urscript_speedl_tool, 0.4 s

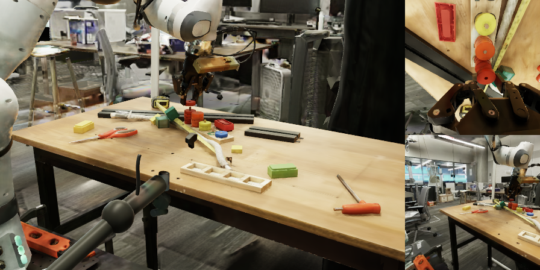R -39 353 1456, -16 96 24, -83 0 -56, 36. Camera 437, 0 30 95, 100 0 0

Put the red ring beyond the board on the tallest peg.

speedl(in_tool([0.003, 0.000, 0.011, 0.00, 0.00, 0.00]), a=5)
rq_move(216)
